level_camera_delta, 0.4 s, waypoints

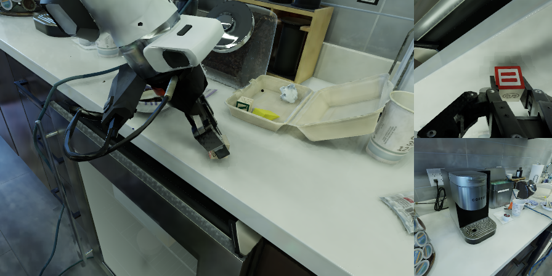R 45 270 373, 52 85 8, -15 0 99, 30. Camera 299, 5 57 82, 100 -9 0

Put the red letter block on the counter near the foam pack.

R500509500500501501471
